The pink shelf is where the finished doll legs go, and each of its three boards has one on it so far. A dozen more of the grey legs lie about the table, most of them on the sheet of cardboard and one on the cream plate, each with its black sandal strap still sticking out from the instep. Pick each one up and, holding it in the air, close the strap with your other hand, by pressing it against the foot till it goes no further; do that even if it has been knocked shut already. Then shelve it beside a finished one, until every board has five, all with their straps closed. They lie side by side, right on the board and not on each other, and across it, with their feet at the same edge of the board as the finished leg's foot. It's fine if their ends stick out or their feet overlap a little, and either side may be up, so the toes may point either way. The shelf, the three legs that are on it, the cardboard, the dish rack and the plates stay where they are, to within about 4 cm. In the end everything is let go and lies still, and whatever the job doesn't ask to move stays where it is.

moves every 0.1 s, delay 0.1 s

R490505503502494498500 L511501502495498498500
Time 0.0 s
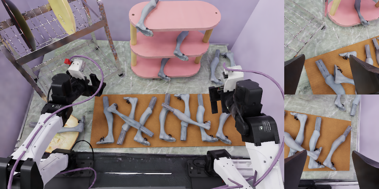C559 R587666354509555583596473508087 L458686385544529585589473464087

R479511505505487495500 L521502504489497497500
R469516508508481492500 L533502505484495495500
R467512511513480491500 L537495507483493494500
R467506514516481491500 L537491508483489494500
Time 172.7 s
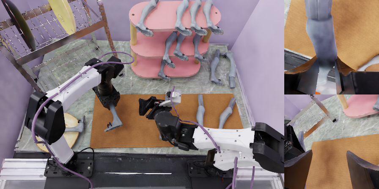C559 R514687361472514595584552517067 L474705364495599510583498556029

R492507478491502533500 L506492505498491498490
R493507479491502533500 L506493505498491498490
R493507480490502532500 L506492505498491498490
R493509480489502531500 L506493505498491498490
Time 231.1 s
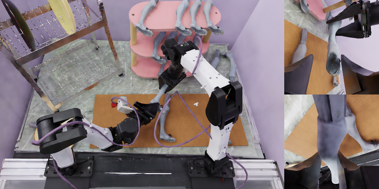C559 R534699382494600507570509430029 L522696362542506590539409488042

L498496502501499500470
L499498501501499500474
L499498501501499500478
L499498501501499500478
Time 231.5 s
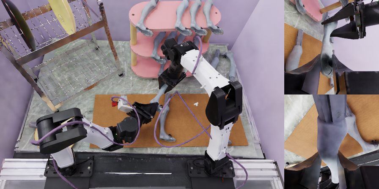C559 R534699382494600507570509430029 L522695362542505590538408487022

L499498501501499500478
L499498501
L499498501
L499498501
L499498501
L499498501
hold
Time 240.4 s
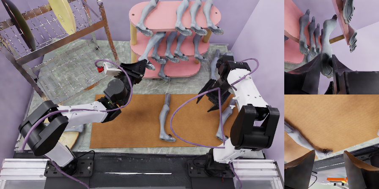C559 R580705364490599505575511435056 L509660395526483595530408476022

R550525489499492489500 L496532537490493513490
R555528487498493489500 L495531542490492513490
R550527486496494489500 L495531537491493512490
R545525486496494489500 L496534532491494512490
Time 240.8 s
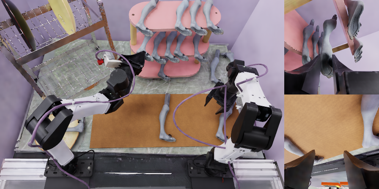C559 R591710363492599507577511437056 L507660405520486597534408480022

R540522487496493490500 L497536527490495511490
R538521485496494490500 L497534526491495511490
R535520484496495490500 L496532524491495510490
R531518484495495491500 L497532521492495509490
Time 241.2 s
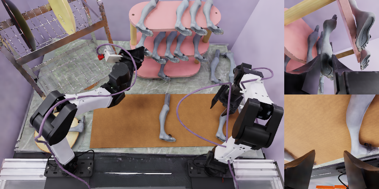C559 R598714363494600507579510439056 L506661412516489598537409483022

R528516484495496491500 L497531519492496509490
R527514485495496492500 L497531517492496509490
R526513484495497492500 L496531517492496509490
R525513483495497492500 L496530516492496509490
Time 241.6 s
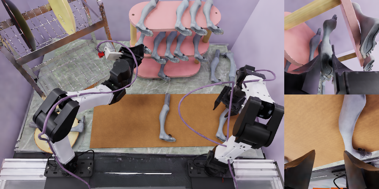C559 R602716363495600508580509441056 L505661415514490598538409485022

R524514482494497492500 L497531516492496509490
R521513482494498492500 L498531514492496509490
R519511483494498492500 L498531512492497509490
R517510483494498492500 L498531510492497508490
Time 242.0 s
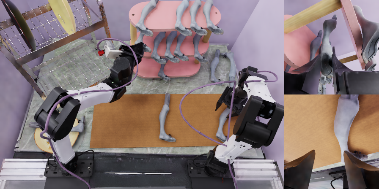C559 R604718363496600508581508441056 L505661417513490599539409486022

R516509483494498493500 L497531509492497508490
R515509483494499493500 L497530509493497508490
R515509483494499493500 L497529509493497508490
R514507485495499494500 L497527507494497507490
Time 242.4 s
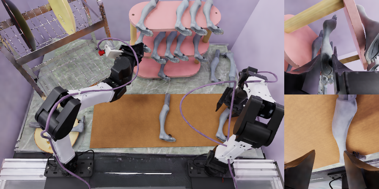C559 R605719362497600507581507442056 L505663418513492599540409487022

R511504490496499495500 L497519505495498505490
R507501495498499496500 L498508502498499502490
R504500498
L499496500
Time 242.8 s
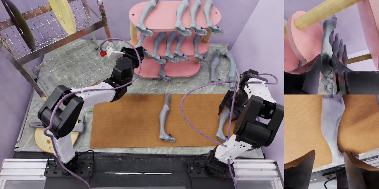C559 R608720359501600503582501443056 L505670419512498599546411493022

L500496499
L500496499
R498499501 L500496499
R498499500 L500496499
L500496499
L500496499
L500497499
L500497499
L500497499
L500497499
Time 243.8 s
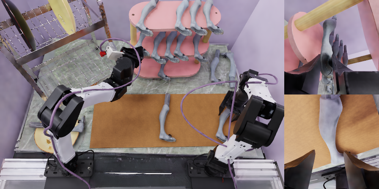C559 R609720358502600502582500443056 L504670420512498599546411493022

L500498499
hold
hold
hold
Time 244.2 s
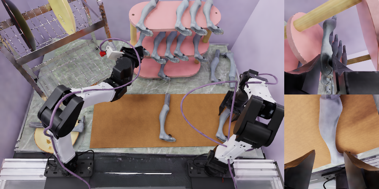C559 R609720358502600502582500443056 L504669420512498599545411492022

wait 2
R500513502 L498506500501498499490
R501524503501502500500 L497510501502496497490
R501525504 L497512501502496497490
R503525507 L499524502
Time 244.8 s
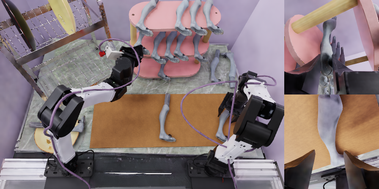C559 R608723357502600502582499442056 L503667420510494599543410490022

R504522510 L501534504498499501490
R504521509 L503538505496500502490
R503517507 L503537504496501503490
R503513506 L504532503496501503490
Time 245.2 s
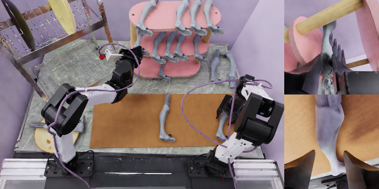C559 R609729358502600502581500442056 L503671421507493599542410490022

R502510506 L504528502497501502490
R502510505 L503528502497501502490
R502509504 L503529502496501503490
R501508503 L502530502495501503490
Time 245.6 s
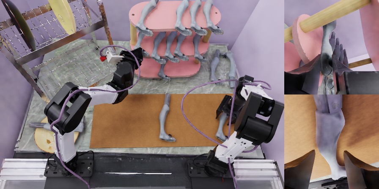C559 R609730358503600503581500442056 L503674421507493599542410490022

R501507503 L502529502495501503490
R501506503 L502527501496501503490
R501506502 L502525501496501503490
R501505502 L501524501496501503490
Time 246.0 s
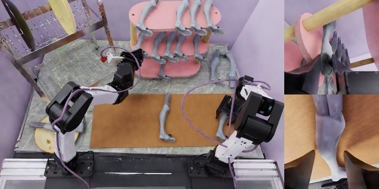C559 R609731359503600503581500442056 L504676422507493599543410491022

R501503502 L501522501496501503490
L501522501496501503490
L501522501496501503490
L501520501496501503490
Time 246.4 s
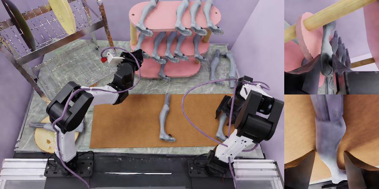C559 R609732359502600503581500442056 L504677422507494600543410491022

L501514500497501502490
L501505500
L501503500
L501503500
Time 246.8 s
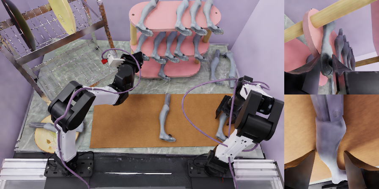C559 R609732359502600503581500442056 L504681422508496600544411493022

L501503500
L501503500
L501503500
L501503500
L501503500
L501503500
L500503500
L500503500
L500503500
L500503500
L500503500
L500503500
L500502500
L500503500
R500500500500500500460 L501503500499500501540
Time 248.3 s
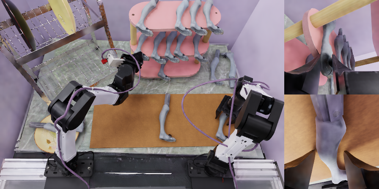C559 R609732359502600503581500442056 L504681422508496600544410493022

R500500500500500500460 L500502500499500501540
R500500500500500500460 L500502500499500501540
R500499500500500500471 L499498500501499500509
R500499500500500500471 L499496500502499499505
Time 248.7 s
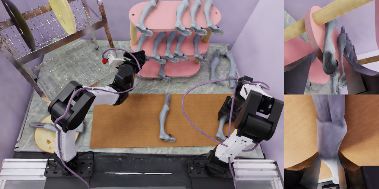C559 R609732359502600503581500442029 L504683422509498600546411494064

R500499500500500500471 L499495500
L499495500
L499495500
L499496500
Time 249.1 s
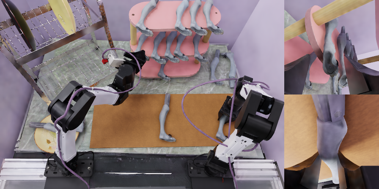C559 R609732359502600503581500442029 L504683422509498600545411494067

R500494500 L498496494
R500489500 L497497488502498499500
R500480501 L496499478
R501472502 L496496471502498498500
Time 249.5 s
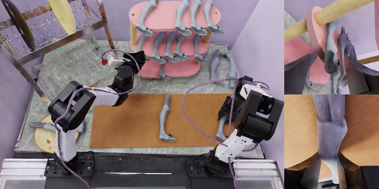C559 R609732359502600502581500442029 L503684421508498600545411494067

R499463505 L499490460502500497500
R496457505 L500486454503501496500
R495461504 L499481461504500496500
R485465505501502499490 L503482462504502495500
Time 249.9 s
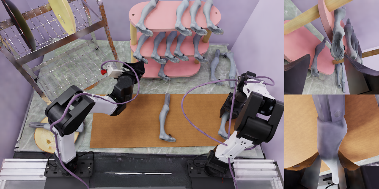C559 R609724360502600503581500441029 L503689409509500600547412496067

R476470506500503500490 L506487462502504495500
R469470509500504500490 L509493456501507496500
R475474509501504500490 L508491465501506495500
R472475511502506500490 L510490465501507494500
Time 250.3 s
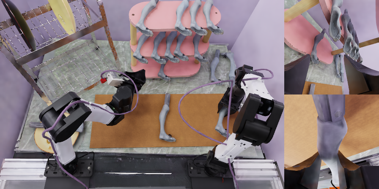C559 R603717362501600501580500440029 L505690397515501599546412494067

R466477512502507500490 L511491465500508494500
R459476515502507500490 L513495457499510494500
R467480512502506500490 L511492467500508494500
R467482512502507501490 L511493468500508494500
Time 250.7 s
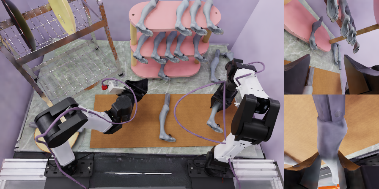C559 R593712366501600502578500437029 L509691386524502597545411491067

R465485511501509501490 L511494469499508494500
R458485513501509501490 L513497461499510494500
R465488512501507501490 L512493468499508494500
R465490511500508501490 L511493470499508494500
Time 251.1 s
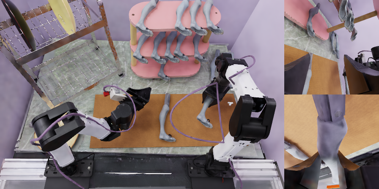C559 R583708370500600503574502433029 L512693376532504595542410489067

R464490510500509501490 L510493470499508494500
R458488513500509501490 L511496463498510494500
R465490510501507500490 L510495470499508494500
R465490510501508500490 L510494473498508494500
